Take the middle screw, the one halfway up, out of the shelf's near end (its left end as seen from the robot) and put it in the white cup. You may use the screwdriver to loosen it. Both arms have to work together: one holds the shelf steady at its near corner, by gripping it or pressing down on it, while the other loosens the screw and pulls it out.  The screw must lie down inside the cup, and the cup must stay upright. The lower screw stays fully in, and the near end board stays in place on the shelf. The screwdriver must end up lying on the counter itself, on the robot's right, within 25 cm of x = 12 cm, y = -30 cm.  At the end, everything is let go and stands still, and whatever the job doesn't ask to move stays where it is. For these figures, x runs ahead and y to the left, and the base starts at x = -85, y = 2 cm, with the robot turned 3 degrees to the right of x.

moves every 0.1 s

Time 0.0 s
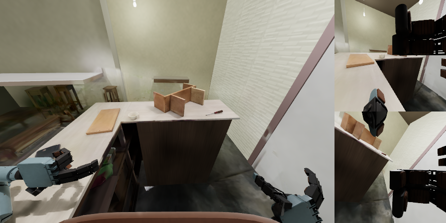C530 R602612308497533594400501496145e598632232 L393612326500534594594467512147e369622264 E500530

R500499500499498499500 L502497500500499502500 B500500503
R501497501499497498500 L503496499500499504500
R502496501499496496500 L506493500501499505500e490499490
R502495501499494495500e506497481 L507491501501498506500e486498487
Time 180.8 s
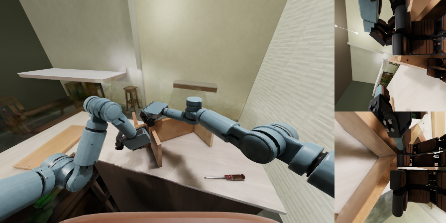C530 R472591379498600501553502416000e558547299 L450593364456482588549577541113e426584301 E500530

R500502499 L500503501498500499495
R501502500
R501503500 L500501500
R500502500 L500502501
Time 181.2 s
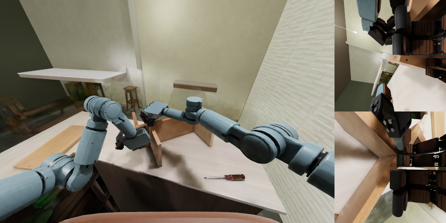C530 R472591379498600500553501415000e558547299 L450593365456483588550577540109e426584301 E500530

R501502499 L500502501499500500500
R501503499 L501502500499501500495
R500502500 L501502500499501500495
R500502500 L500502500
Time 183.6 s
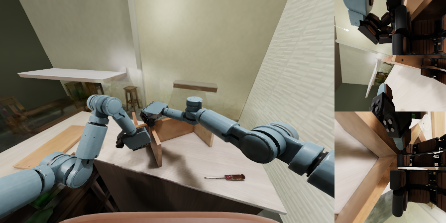C530 R472591379498600500553501415000e558547299 L450596366458493591553579530094e426582302 E500530

R501503500 L499501501498501499500
R501503500 L499501501
R501502499 L500502501498500500500
R501502499 L500502502497500499500
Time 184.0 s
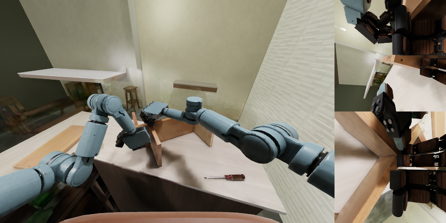C530 R472591379499600501553502415000e558547299 L450597367459497591554580527091e426581302 E500530

R500502499
R500503499 L500501501498501500500
R500503500 L500501501497501500500
R501502500 L499500501
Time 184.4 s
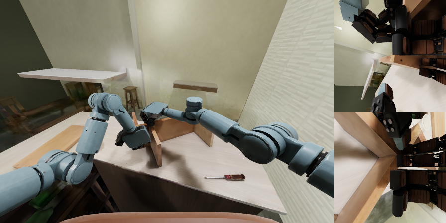C530 R472591379498600500553501415000e558547299 L450597367460500592555580524089e426579303 E500530

R501502500 L500501501498501499494
R501503499 L500502502497501499494
R500502499
R500502499
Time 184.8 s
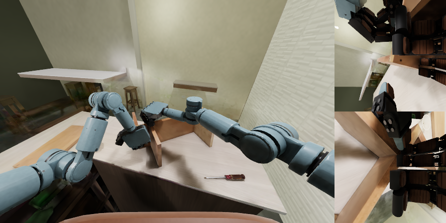C530 R472591379498600500553501415000e558547299 L450598368461503592556580521085e426578304 E500530

R501503500
R501502500
R500502499
R500502499
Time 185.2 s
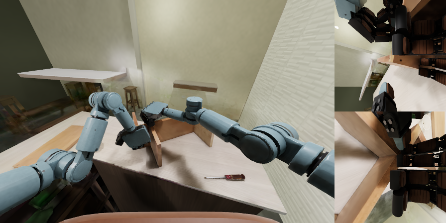C530 R472591379498600501553501415000e558547299 L450598368461503592556580521085e426578304 E500530

R501502500
R501503500
R501503500
R501502500 L500501500499500499500
R501502499 L500502501498501499500
R500503499 L500502501498501500500
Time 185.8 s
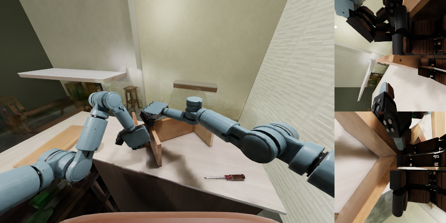C530 R472591379498600501553501415000e558547299 L450598368462505592557580519083e426577304 E500530

R500503500 L500502501498500499500
R501502500 L500502501498500499496
R501502499 L500502501498501500495
R501503499 L500501501497501499500
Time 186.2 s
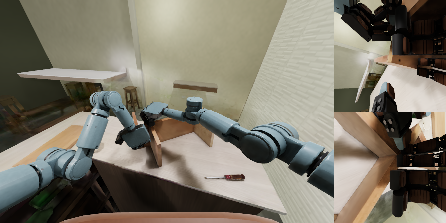C530 R472591379498600501553502415000e558547299 L450599368463508592558580516079e426576304 E500530

R500503500 L500501501
R500502500 L500502501498500500500
R501502499 L500502500497501500500
R501503499
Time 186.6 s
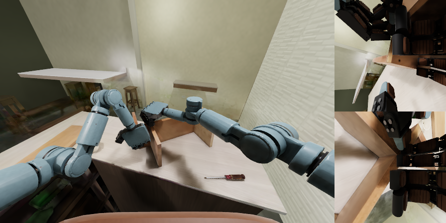C530 R472591379498600501553502415000e558547299 L450600369463512592558580513078e426574305 E500530

R501503500 Le505502498
R500502500 Le505502498
R500502500
R501502499
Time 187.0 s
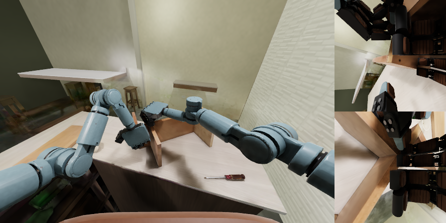C530 R472591379498600501553501415000e558547299 L450599369463512592559580513078e427573305 E500530

R501502499
R501503500
R500503500
R500502499
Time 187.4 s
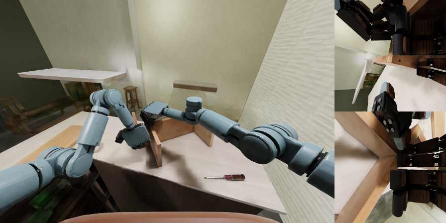C530 R472591379498600500553501415000e558547299 L450599369464512592558580513078e427573305 E500530

R501502499
R501502500
R501503500
R500503499
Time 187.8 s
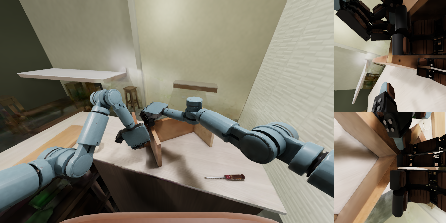C530 R472591379498600501553501415000e558547299 L450599369464512592558580513078e427574305 E500530

R500502499
R501502500 L500500500500500500505
R501503500 L500500499500500500505
R501503500
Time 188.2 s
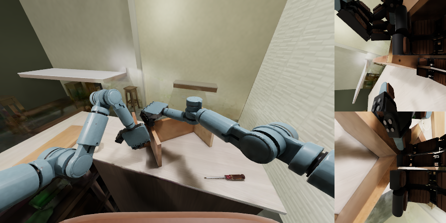C530 R472591379498600500553501415000e558547299 L450599369464512592558580513079e427574305 E500530

R501502500
R501502499
R500503499
R500502500
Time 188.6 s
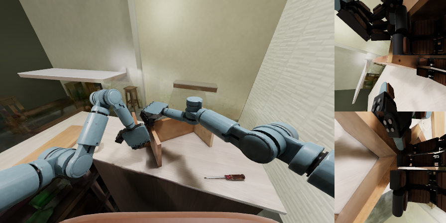C530 R472591379498600500553501415000e558547299 L450599369464512592558580513079e427574305 E500530

R501502500
R501503500
R501503499
R501502499
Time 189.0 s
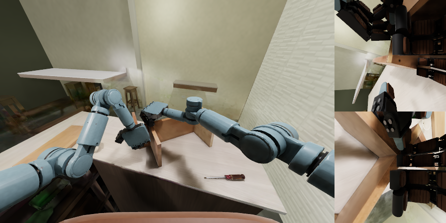C530 R472591379498600501553502415000e558547299 L450599369464512592558580513079e427574304 E500530

L501500499
R500502500
R500503500
R501503499
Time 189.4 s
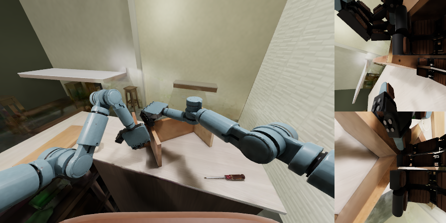C530 R472591379498600501553501416000e558547299 L450599369463512592558580513080e427574304 E500530

R501502499
R500502500
R500503500
R501503500
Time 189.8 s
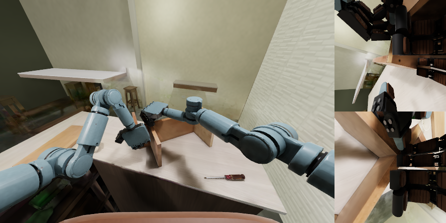C530 R472591379498600500554501416000e558547299 L450599369463512592558580513080e427574304 E500530

R501502499
R501502499
R501503500
R500503500
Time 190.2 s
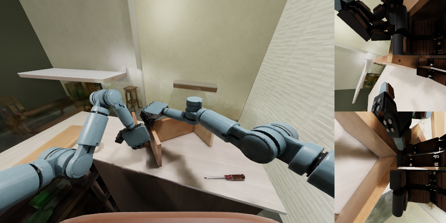C530 R472591379498600500553501415000e558547299 L450599369463512592558580513080e427574304 E500530

R500502499
R501502499
R501503500
R501503500
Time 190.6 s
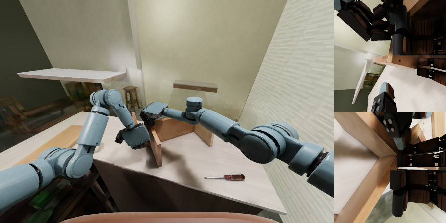C530 R472591379498600500553501415000e558547299 L450599369463512592558580513080e427574304 E500530

R500502500
hold
R501503499
R501502499
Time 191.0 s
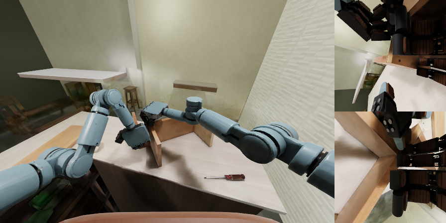C530 R472591379498600501553502415000e558547299 L450599369463512592558580513080e427574304 E500530

R501502499
R501503500
R500502500
R500502499
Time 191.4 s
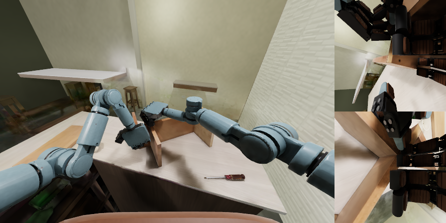C530 R472591379498600500553501415000e558547299 L450599369463512592558580513080e427574304 E500530

R501503499
R501503500
R500502500
R500502500
